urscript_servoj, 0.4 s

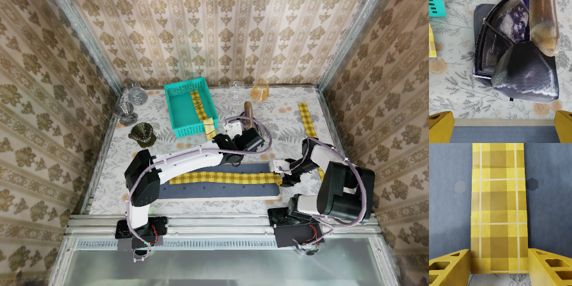R joints -20 77 33 -55 -29 -107, 160 -274 24, 2 50 -87, 100 -6 -1, 44. L joints -70 113 95 -41 -29 -65, 270 -109 145, 62 -22 -75, 2 -96 29, 76. Camera -124 1 852, 50 -1 -87, -7 -100 -3
servoj([-0.3558, 1.3362, 0.5674, -0.9578, -0.5044, -1.8749]) # right
rq_move(135) # right
servoj([-1.2134, 1.9731, 1.6556, -0.7100, -0.5091, -1.1280]) # left
rq_move(45) # left

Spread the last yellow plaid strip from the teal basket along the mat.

rq_move(255) # right
servoj([-1.2023, 1.9640, 1.3434, -0.5120, -0.8305, -1.1039]) # left
rq_move(46) # left
